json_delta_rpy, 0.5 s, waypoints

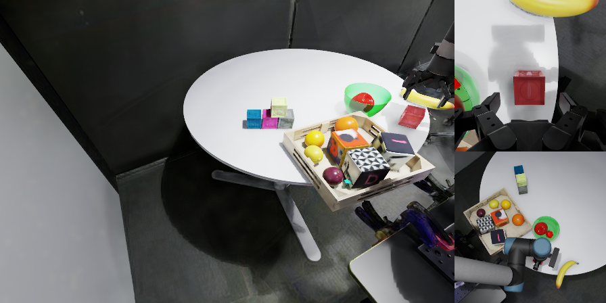R 449 -278 91, 0 0 -100, -87 -49 0, 85. Camera 126 542 548, 66 -23 -71, -41 -91 -8

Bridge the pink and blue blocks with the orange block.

{"arm": {"position": {"x": -0.1, "y": 1.4, "z": -47.0}, "rotation": {"roll": 0.2, "pitch": 0.1, "yaw": 0.1}, "grip": 1.00}}
